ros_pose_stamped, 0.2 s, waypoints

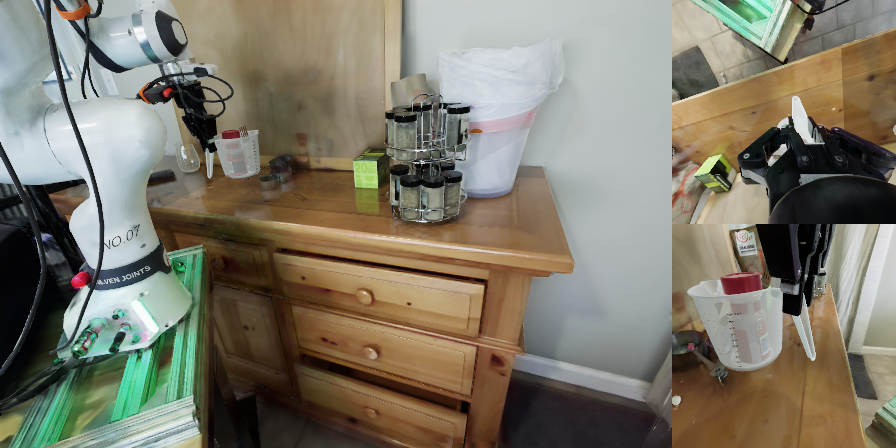R 159 385 158, 10 5 -99, -51 86 0, 28. Camera 217 -590 350, 25 85 -46, 94 -32 -10
pose: {position: {x: 0.1589, y: 0.3852, z: 0.1579}, orientation: {x: -0.264, y: 0.963, z: 0.013, w: 0.053}}
gripper: {position: 0.0285}

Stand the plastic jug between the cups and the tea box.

pose: {position: {x: 0.1938, y: 0.3617, z: 0.1595}, orientation: {x: -0.264, y: 0.962, z: 0.018, w: 0.066}}
gripper: {position: 0.0000}
